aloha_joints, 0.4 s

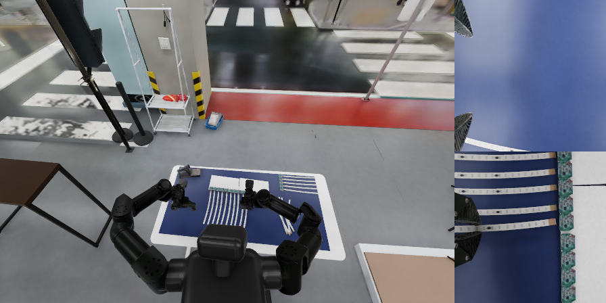R joints -55 -41 71 -96 -135 26 -78, 441 -144 42, 17 -3 -99, -18 -98 0, 9. L joints -87 52 -104 -85 145 52 54, 424 258 61, 0 0 -100, -5 -100 0, 95. Camera -124 -23 1308, 65 0 -76, -2 -100 -2
[-1.514, 0.904, -1.808, -1.488, 2.530, 0.902, 0.939, 1.00, -0.966, -0.709, 1.237, -1.680, -2.357, 0.451, -1.355, 0.09]

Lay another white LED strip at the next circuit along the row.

[-1.514, 0.904, -1.808, -1.488, 2.530, 0.902, 0.939, 1.00, -0.981, -0.674, 1.293, -1.589, -2.329, 0.455, -1.285, 0.04]
